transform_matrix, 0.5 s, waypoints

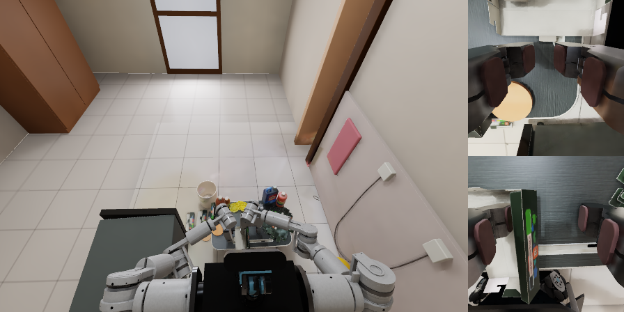R 482 -103 16, 0 -4 -100, -2 -100 4, 101. L 436 41 53, 0 -13 -99, -100 0 0, 37. Camera -86 66 1549, 65 -3 -76, -3 -100 2
right matrix: 1.000 -0.023 0.001 0.482 -0.023 -0.999 -0.038 -0.103 0.002 0.038 -0.999 0.016; gripper: 0.101
left matrix: 0.000 -1.000 0.000 0.436 -0.991 0.000 -0.133 0.041 0.133 0.000 -0.991 0.053; gripper: 0.037

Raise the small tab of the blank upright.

right matrix: 1.000 -0.021 0.001 0.482 -0.021 -0.999 -0.039 -0.103 0.002 0.039 -0.999 0.016
left matrix: 0.001 -1.000 0.001 0.446 -0.992 -0.001 -0.128 0.046 0.128 -0.001 -0.992 0.041; gripper: 0.038
